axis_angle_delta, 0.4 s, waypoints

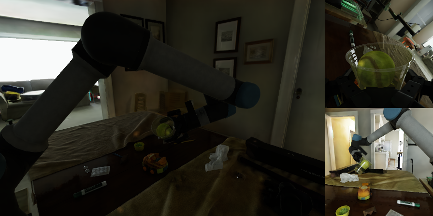R 538 21 203, -64 67 -38, 35 70 63, 85. Camera 121 -455 477, 63 73 -26, 75 -66 -2

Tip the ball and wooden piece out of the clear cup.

position: 6.4 -10.0 3.0; rotation: 0.25 -0.31 -0.92 31.6
